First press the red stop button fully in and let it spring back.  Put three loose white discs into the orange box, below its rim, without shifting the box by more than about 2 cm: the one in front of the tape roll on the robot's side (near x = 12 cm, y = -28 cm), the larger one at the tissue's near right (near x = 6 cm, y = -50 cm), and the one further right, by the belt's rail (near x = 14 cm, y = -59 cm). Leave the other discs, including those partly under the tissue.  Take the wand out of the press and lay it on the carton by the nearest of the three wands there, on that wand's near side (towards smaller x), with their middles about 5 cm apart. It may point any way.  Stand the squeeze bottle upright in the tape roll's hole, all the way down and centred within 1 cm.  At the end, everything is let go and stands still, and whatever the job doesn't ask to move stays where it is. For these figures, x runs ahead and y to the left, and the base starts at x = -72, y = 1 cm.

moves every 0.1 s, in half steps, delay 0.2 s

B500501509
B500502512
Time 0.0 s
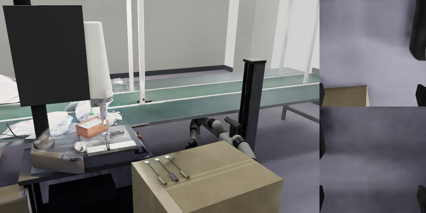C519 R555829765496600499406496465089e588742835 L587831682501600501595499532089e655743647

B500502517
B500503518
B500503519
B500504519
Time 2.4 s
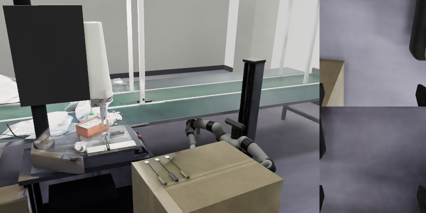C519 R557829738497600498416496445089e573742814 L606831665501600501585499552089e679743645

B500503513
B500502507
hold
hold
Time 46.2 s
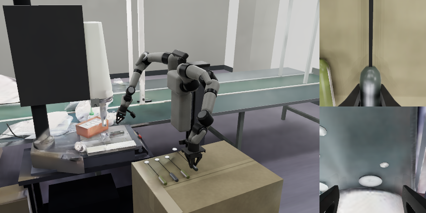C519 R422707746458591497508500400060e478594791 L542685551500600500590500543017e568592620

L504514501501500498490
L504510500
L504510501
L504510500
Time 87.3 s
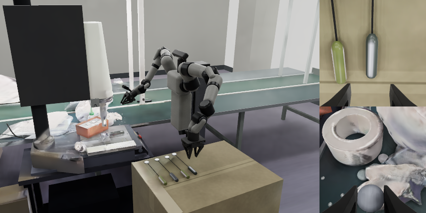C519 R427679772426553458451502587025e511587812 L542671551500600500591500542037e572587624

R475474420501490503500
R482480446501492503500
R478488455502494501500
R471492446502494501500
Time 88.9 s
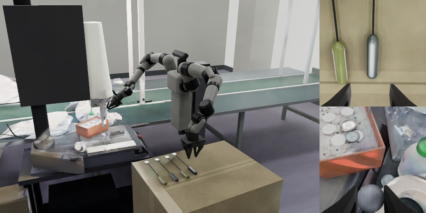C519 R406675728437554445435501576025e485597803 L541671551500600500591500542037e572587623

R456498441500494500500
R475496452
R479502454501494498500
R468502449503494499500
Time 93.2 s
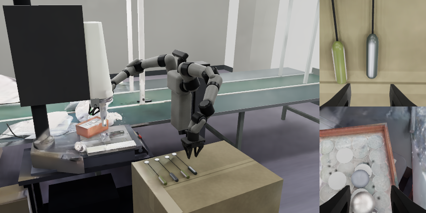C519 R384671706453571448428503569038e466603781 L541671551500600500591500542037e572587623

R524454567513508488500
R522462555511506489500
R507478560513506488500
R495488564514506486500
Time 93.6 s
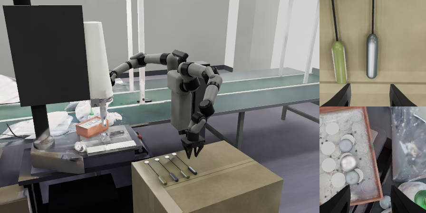C519 R389662720458580458431502573038e471594786 L541671551500600500591500542037e572587623

R485490563513508488500
R489490534507504494500
R485492516503502497500
R482502513504500495500
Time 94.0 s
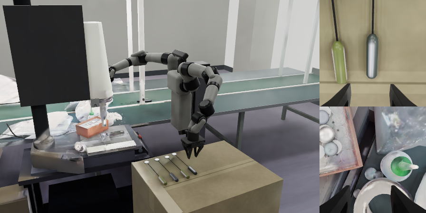C519 R388662732463587467435502576038e472591786 L541671551500600500591500542037e572587623

R478506517506502496500
R484506515
R491506507503500497500
R491506507
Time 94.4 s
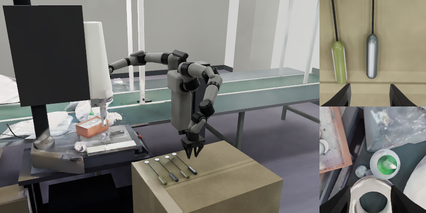C519 R384662735465589470436501577038e471591784 L541671551500600500591500542037e572587623

R491504507
R494504504501500498500
R493504506
R492504505501500496500
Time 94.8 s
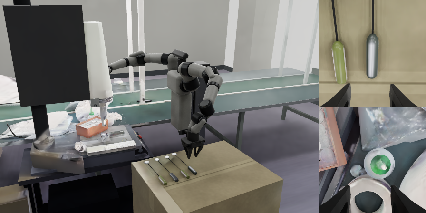C519 R383663737466590471436500577038e470592783 L541671551500600500591500542037e572587623

R494504504
hold
R501500496
hold
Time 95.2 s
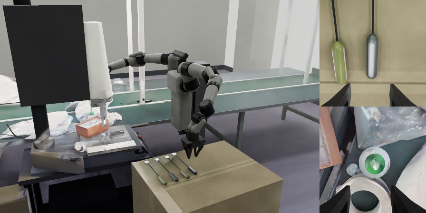C519 R381664738467590472436501577038e469593781 L541671551500600500591500542037e572587623

hold
R483520494
R466542489
R477538487
R492540486
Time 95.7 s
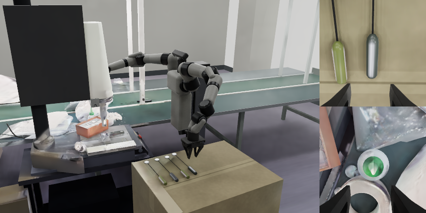C519 R378667738467591473437500577038e467595780 L541671551500600500591500542037e572587623

R492536493
R491526495
R496530499
R496524499
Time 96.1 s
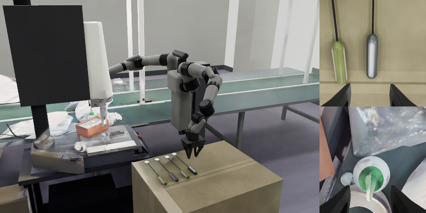C519 R377675737469591472436501577038e465599777 L541671551500600500591500542037e572587623

R498522499
R498518499
R497514501
R496510500
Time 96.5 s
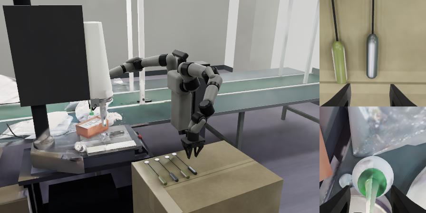C519 R377679736469591471436502577038e464601776 L541671551500600500591500542037e572587623

R495510502
R497510503
R497510503
R497510503
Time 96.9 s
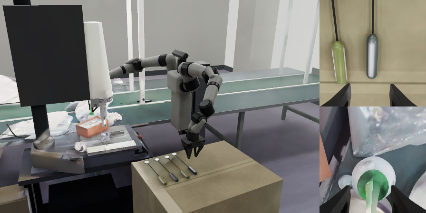C519 R377682736469591471436503577038e463603776 L541671551500600500591500542037e572587623

R495506502503502503461
R495502502503502503461
R497500501501502503476
R497498501501500503487
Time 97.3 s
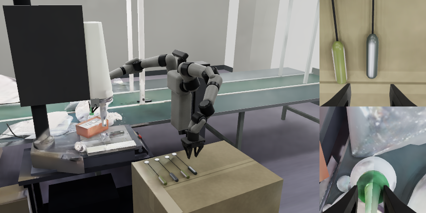C519 R377683736469591472436502577019e463603776 L541671551500600500591500542037e572587623

R497498503501500503487
R497496503499502502487
hold
hold
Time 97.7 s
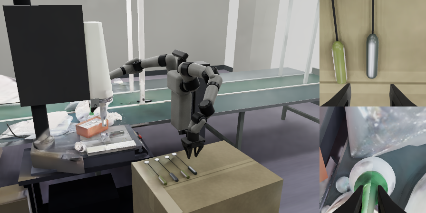C519 R376683736468591472436501577013e463603776 L541671551500600500591500542037e572587623

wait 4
R496478499
R493456497
R491446495
R487432495
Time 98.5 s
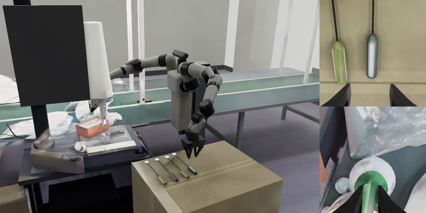C519 R376682736468591473437501577013e463602775 L541671551500600500591500542037e572587623

R488434493
R492440493
R501446498
R508448501
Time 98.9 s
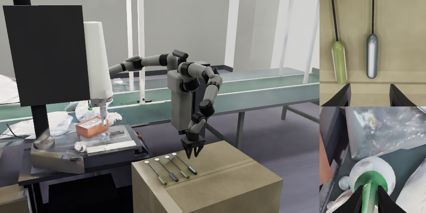C519 R374671736468591473437501578013e464598775 L541671551500600500591500542037e572587623

R531462514
R550476525
R556492543
R553496546
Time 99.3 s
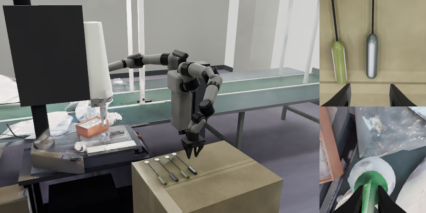C519 R379664735468590471436502576013e467594778 L541671551500600500591500542037e572587623

R530490528
R525488520
R527490519
R533492521
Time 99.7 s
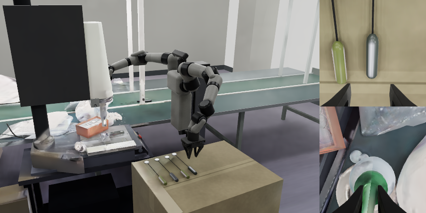C519 R388665742469591472436502577013e474591788 L541671551500600500591500542037e572587623

R519494522
R516494515
R514494509
R514496509
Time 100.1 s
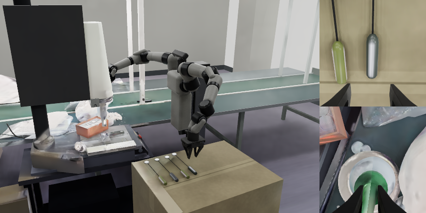C519 R394665745468591472436502577013e477589791 L541671551500600500591500542037e572587623

R511496511
R510496508
R511494506
R510494508
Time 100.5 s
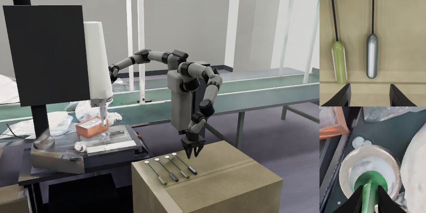C519 R397666746469591472436502577013e479588793 L541671551500600500591500542037e572587623

R507494509
R504494506
R501494503
R500492500
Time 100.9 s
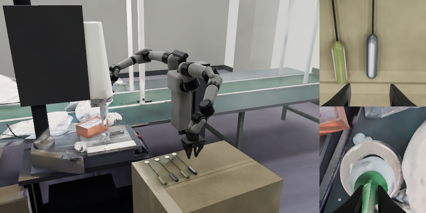C519 R398666747469591472436502577013e480588794 L541671551500600500591500542037e572587623

R499492502
R499492502
R499494502
R498494499
hold
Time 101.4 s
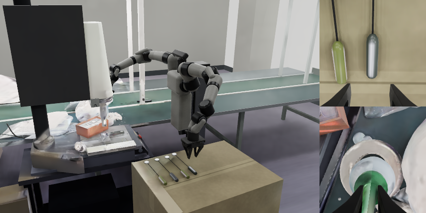C519 R398666747468591472437501577013e481588794 L541671551500600500591500542037e572587623

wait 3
R503506499
R505512498
R505520498
R504526501
R501528503
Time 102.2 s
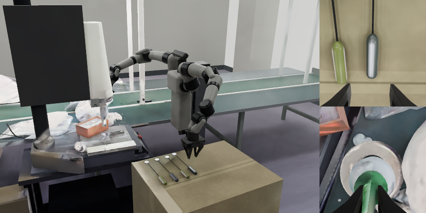C519 R398666746467590472436501577013e481588795 L541671551500600500591500542037e572587623

R503532503
R502538501
R502544501
R503548503
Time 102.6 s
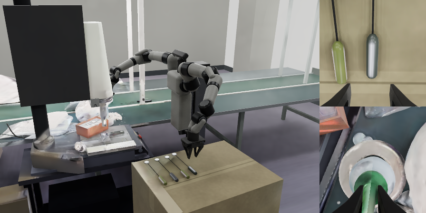C519 R398671747467590471437502577013e480590795 L541671551500600500591500542037e572587623

R504542501
R500532500
R497520503
R497516501
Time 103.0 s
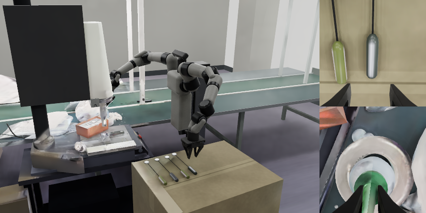C519 R399678746468590471437502577013e478592795 L541671551500600500591500542037e572587623

R499518502
R499520502
R500522504
R499520504
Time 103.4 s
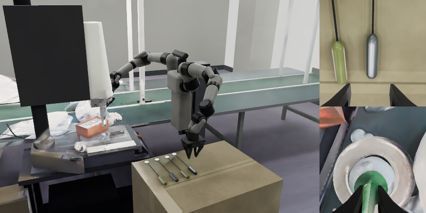C519 R399680746468590471437502577013e478593794 L541671551500600500591500542037e572587623

R499520502
R499516502
R501512503
R499508502
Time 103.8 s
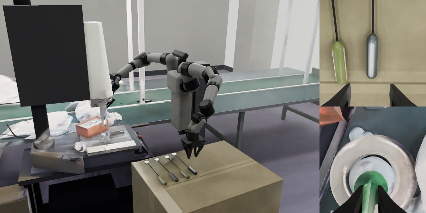C519 R399682746468590471437502577013e477594794 L541671551500600500591500542037e572587623

R499506502
R499506502
R499506502
R499504502
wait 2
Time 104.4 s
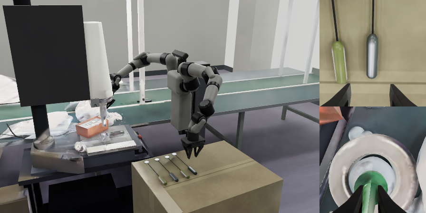C519 R399683746468590471436502577013e477595794 L541671551500600500591500542037e572587623

R501502503502500501531
R502502501502500501531
R502502501501500498526
R503498497499498497507
hold
R501496498
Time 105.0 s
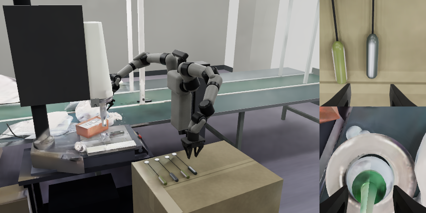C519 R398684747467590472437500577043e477595794 L541671551500600500591500542037e572587623

hold
R501474498
R500452500
R500440500
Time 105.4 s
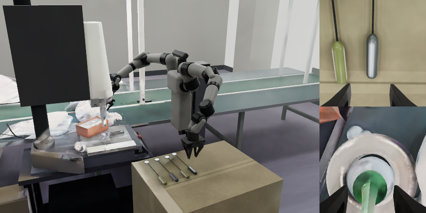C519 R399684747468591472436501577043e477594794 L541671551500600500591500542037e572587623

R499434497
R507436503
R516438508
R521442517
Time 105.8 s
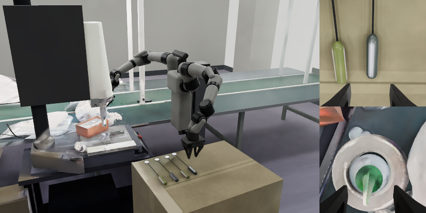C519 R399673747468591473436500577043e480590795 L541671551500600500591500542037e572587623

R526446523
R518464513
R508486507
R506500500
